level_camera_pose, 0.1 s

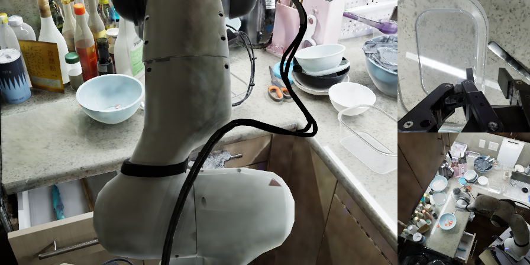R 0 711 1094, 13 99 7, -80 15 -58, 36. Camera 784, 0 63 78, 100 0 0
R500678523513599507420515442036

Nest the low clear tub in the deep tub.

R500681525513599510420516442036
